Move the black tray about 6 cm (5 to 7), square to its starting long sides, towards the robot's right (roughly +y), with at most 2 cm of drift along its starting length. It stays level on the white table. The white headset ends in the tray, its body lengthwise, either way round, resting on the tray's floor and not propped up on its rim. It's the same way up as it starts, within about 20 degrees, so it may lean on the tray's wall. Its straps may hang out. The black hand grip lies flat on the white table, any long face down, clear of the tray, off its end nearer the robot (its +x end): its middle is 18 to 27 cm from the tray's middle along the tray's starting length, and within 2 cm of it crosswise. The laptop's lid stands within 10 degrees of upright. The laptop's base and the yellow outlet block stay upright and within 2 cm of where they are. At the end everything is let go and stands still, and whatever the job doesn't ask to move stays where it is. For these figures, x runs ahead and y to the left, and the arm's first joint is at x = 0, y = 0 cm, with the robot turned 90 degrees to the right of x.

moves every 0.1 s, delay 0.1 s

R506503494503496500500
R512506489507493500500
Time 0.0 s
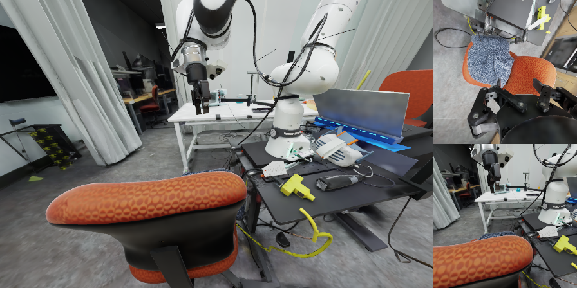C529 R484535368507596474542474413088e589425392

R520510482511488499500
R526513478513486499500
R533515475514483499500
R537515474515481499500
R540515475515480500500
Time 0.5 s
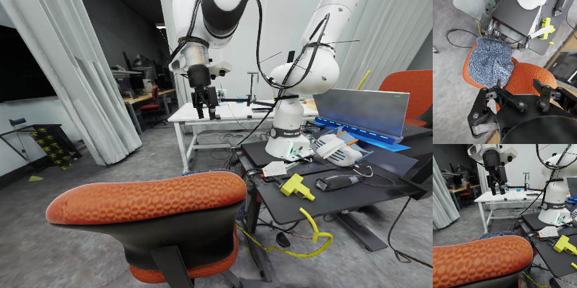C529 R489539360512599488556484419088e589425390

R542514475515479500500
R533508485511486501500
R533507486510485501500
R535507487510483501500
R529505492508487501500
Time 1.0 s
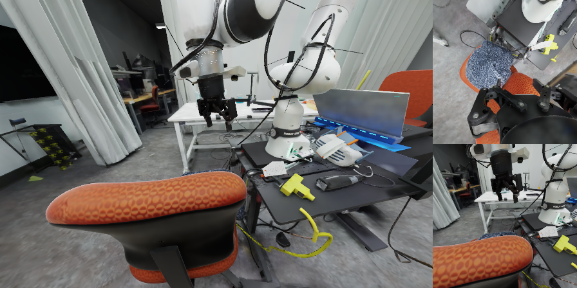C529 R501544350513599506574495433088e590425389

R534507489508485501500
R537508488509482501500
R531505492507486501500
R534506490508483501500
R536506490508482501500
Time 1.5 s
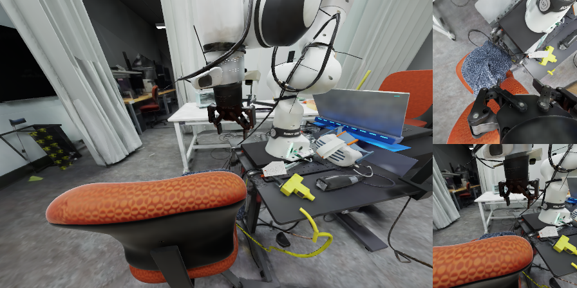C529 R511548343511598518586499449088e592425389

R529504494507485501500
R533505493506483502500
R536506493507480502500
R529504497505484502500
R533504496506482502500
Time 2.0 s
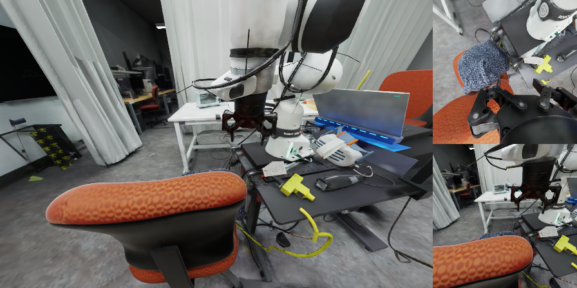C529 R522551336506596527595502469088e593425389

R535504495506479501500
R527503498505483501500
R531504497505481501500
R534504497505479501500
R527503500504483501500
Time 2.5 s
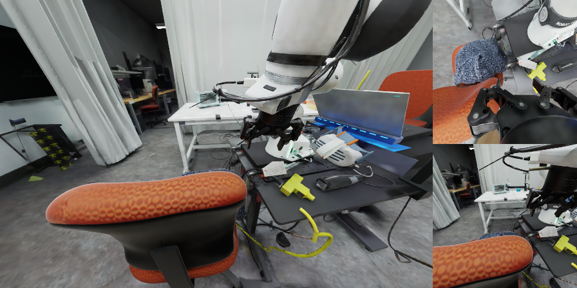C529 R534554331499594533600504491088e594426390

R532503499504481501500
R535503498504479501500
R541504497504476500500
R546505496504474500500
R547505498504473500500
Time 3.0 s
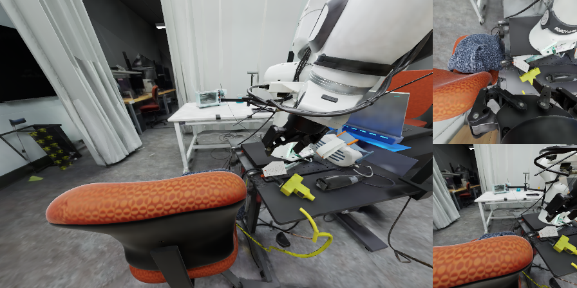C529 R546556327490593536598504518088e595426392

R547505499504473500500
R546504500504473500500
R546504501503473499500
R545504502503474499500
R545504503504474499500
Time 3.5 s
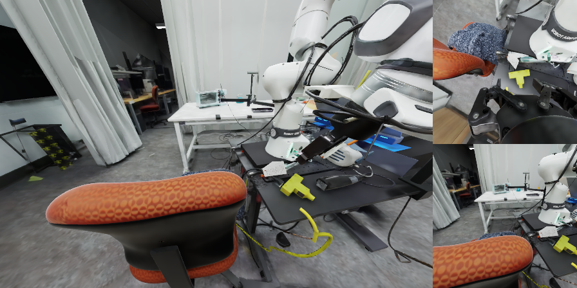C529 R565558324477591535586502550088e596427395

R544504504504473499500
R545504505504473499500
R546504505504473498500
R546504505504473498500
R547503504504473498500
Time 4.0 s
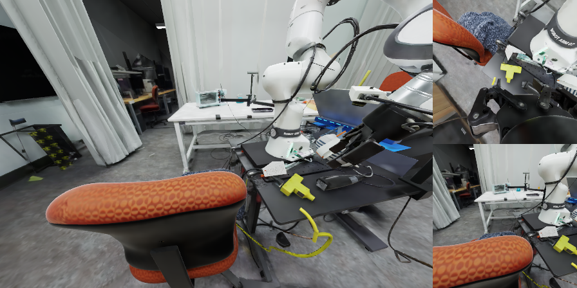C529 R581560324466589529564499576088e595427399

R548503504504474497500
R548503505504474497500
R549503506504474497500
R549503507504473497500
R549503508503473497500
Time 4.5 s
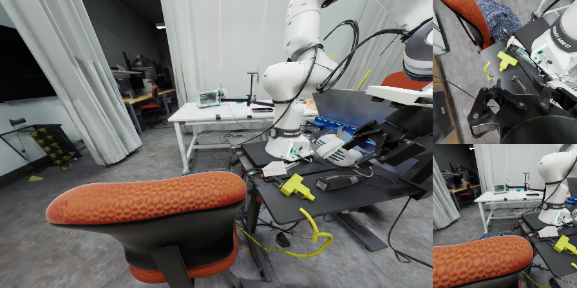C529 R598561326458589521535495593088e594427400

R548503509503473496500
R544502510503475497500
R534502508502481497500
R529501507502484497500
R524501505502486497500
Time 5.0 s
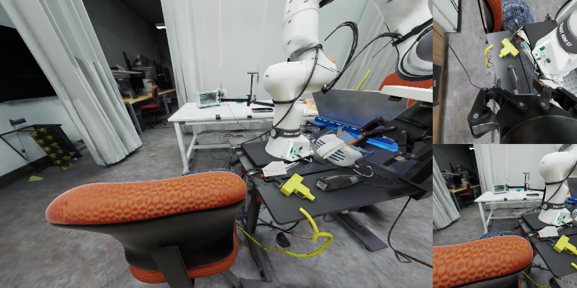C529 R614562329455589510506491599088e593427400

R522501505502488498500
R519501504501490498500
R517501504501491498500
R514500503500492498500
R513500503500492498500
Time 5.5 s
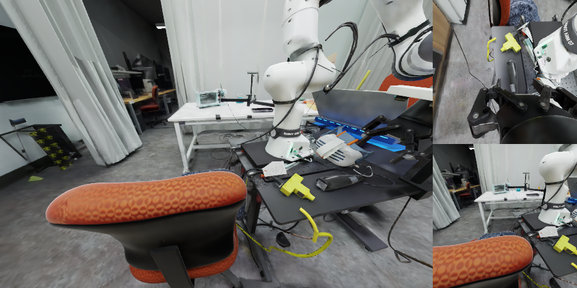C529 R620562331456590506493490599088e593427400

R513500503500492499500
R513500503500493499500
R512500502500493499500
R509500501500495499500
R506500500500496499500
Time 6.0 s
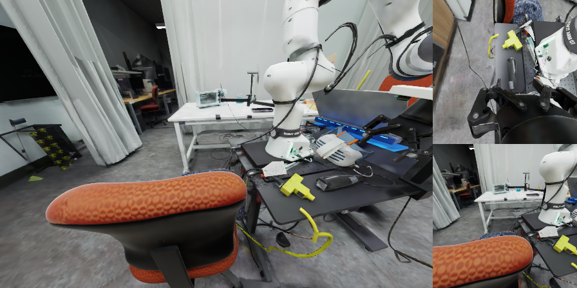C529 R624562332456590503486489598088e593427400

R504500499500497499500
R504500499
R503499499
R503499498
R503499499
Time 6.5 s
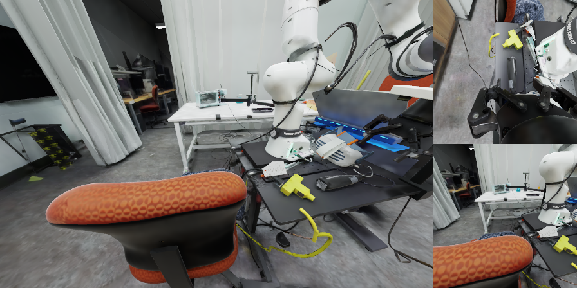C529 R624563332456590503484489598088e593427400

R502499499
hold
hold
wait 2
R494514502
R490528504
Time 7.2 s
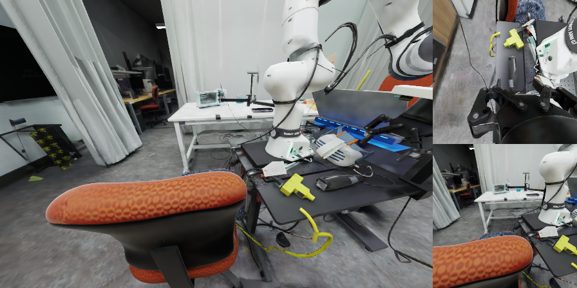C529 R625562332457590502483489598088e593427399

R487533505
R483541507500501501500
R482545508
R485541508501501500500
R486544511
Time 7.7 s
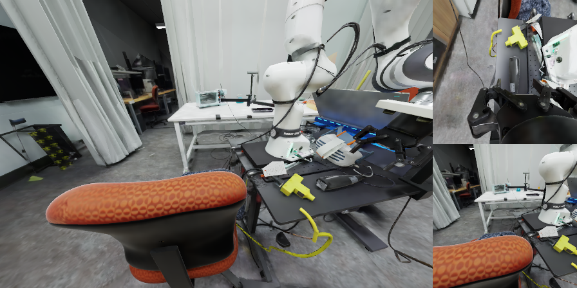C529 R621573333456590499479491597088e594426391

R488543511502502499500
R490541512502503498500
R494539514504504497500
R498535514504505496500
R500530512504505497500
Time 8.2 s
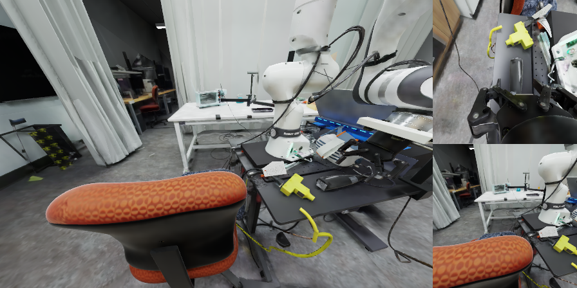C529 R615586334455589497477492597088e592427368

R503521508503505497500
R504517505502504498500
R503514503501503499500
R501512502
R500512502
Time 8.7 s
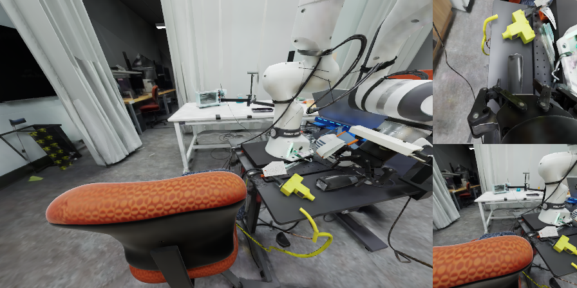C529 R615593336457590501479489597088e588431352

R499512501
R498512501
R498511501
R499508501
R499505501
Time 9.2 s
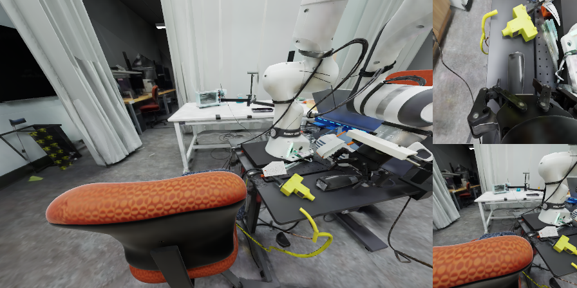C529 R615596337457590501479489597088e587433347

R499503500
R499502499
R498502499
R498502500
R498502500
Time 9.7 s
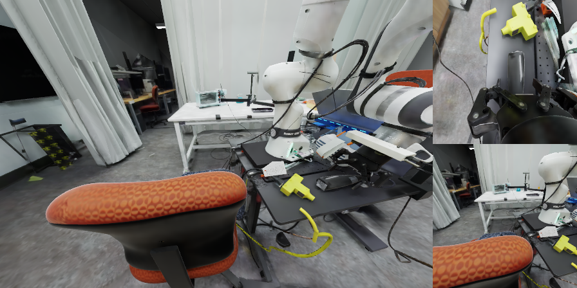C529 R615597337458591502480489597088e587434345

hold
hold
hold
hold
hold
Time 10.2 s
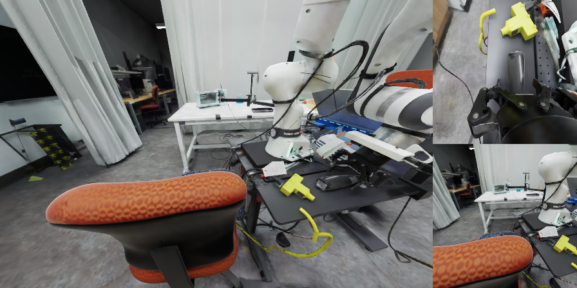C529 R614597337457590502481489598088e587435344

hold
R500499500499500500460
R500499500499500500460
R500499500500500500460
R500499500500500500460
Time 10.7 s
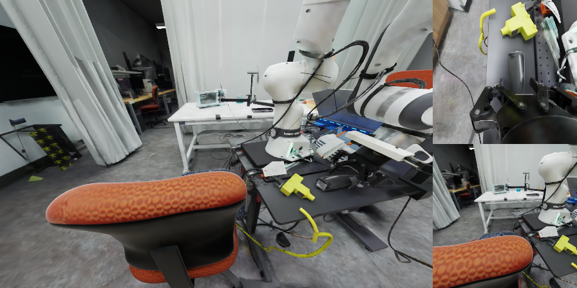C529 R614597337457590501481489598071e587435344

R500499500500500500460
R500499500500500500460
R499499500500500500460
R499499500500500500460
R499499500500500500460
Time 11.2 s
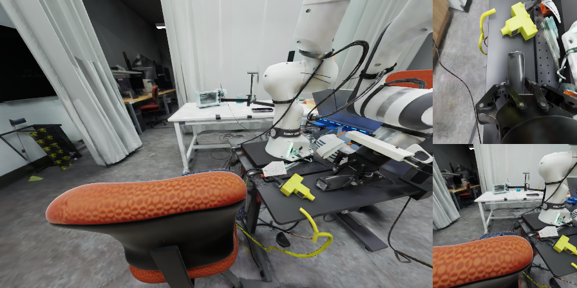C529 R615597337457590501481489598046e587435344

R499499500500500500460
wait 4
R494498498
R488496496
R481495494
R476495493
R477493493
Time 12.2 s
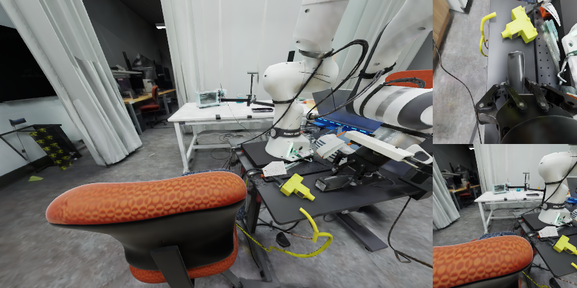C529 R612597336456590501482489598046e587434346

R479492493
R488480492500502499490
R495469491500504499490
R497454486498508500490
R493443479496510502490
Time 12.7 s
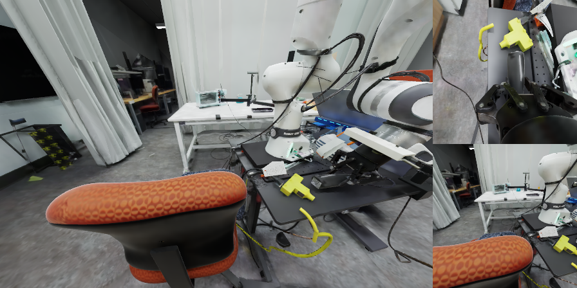C529 R607591334456590508488485598046e587430357

R481432473494514505490e530490629
R472424469493517507490
R468421470493519507490
R468421474495521506490
R467426480497523505490
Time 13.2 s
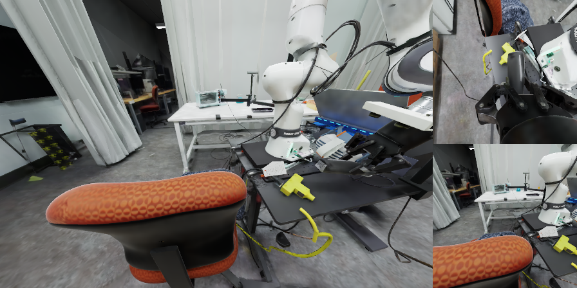C529 R600569327453587516512489599046e595426391

R467430485499524504490
R466434489499525504490
R464437491500526504490
R462439494499527504490
R460441495499527505490
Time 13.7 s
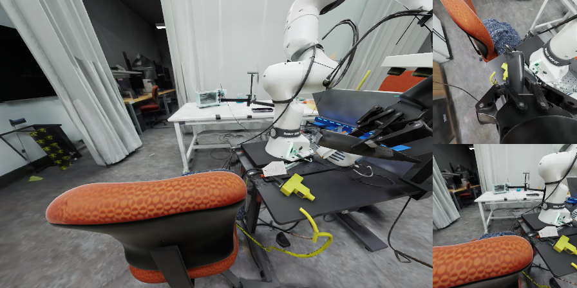C529 R587544322454584527543494590046e597429407

R457442498498527506490
R455442499498527507490
R453443502498527507490
R452444505498528507490
R451445508498528507490
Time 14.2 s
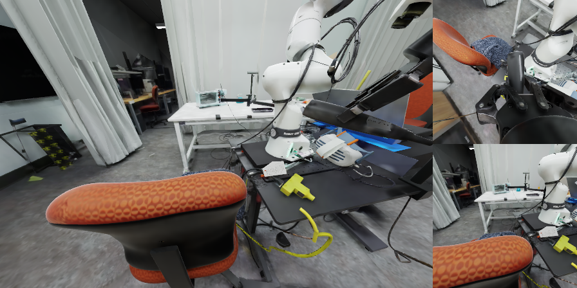C529 R571524323460583540571500571046e602432409

R450446510498528507490
R450448513498528507490
R449448516498528507490
R448450519498528507490
R447450522498528508490
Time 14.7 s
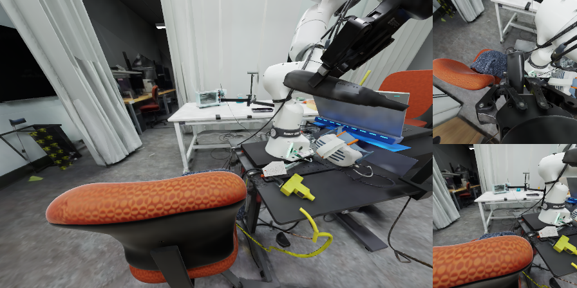C529 R554506328469582548590509542046e605433408

R446452526498528508490
R446452529497528507490
R446454532497528507490
R445454535497528507490
R450460534498525506490
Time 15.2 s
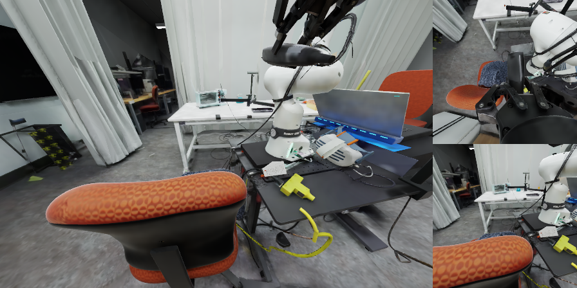C529 R536490339479583552598518509046e608433405

R455465533498522505490
R459469531499520505490
R469477522500515504490
R470479523500515504490
R468478525500515503490
